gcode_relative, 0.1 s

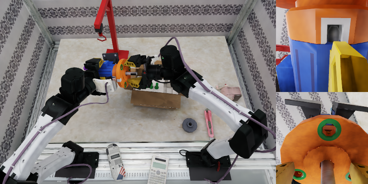R 266 52 337, 18 95 -25, -45 -15 -88, 66. L 283 152 314, 82 -43 -37, -47 -14 -87, 86. Camera -169 3 956, 49 2 -87, 0 -100 -2

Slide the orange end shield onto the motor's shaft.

T1 G91 G1 X0.1 Y-0.2 Z0.4 A0.1 B0.0 C-0.1 S66.1
T2 G91 G1 X0.0 Y0.0 Z0.0 A0.0 B0.0 C0.0 S45.7
